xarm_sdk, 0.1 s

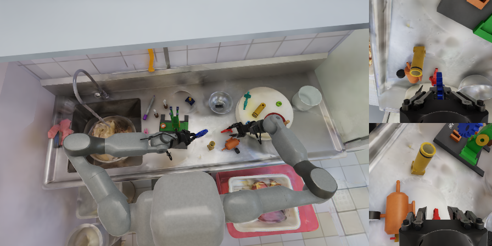R 408 -350 98, 15 57 -81, 86 33 39, 45. L 377 -130 194, 22 -68 -70, 93 35 -4, 12. Camera 75 -44 1285, 34 -2 -94, -10 -100 -2
right.set_servo_cartesian([408.0, -350.2, 97.5, 154.5, -26.2, 122.7])
right.set_gripper_position(431)
left.set_servo_cartesian([377.4, -129.9, 194.2, -176.5, 45.4, 113.1])
left.set_gripper_position(113)

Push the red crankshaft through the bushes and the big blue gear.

right.set_servo_cartesian([437.9, -357.8, 101.4, 171.8, -22.9, 117.7])
right.set_gripper_position(435)
left.set_servo_cartesian([377.5, -129.8, 194.0, -176.5, 45.4, 113.2])
left.set_gripper_position(0)
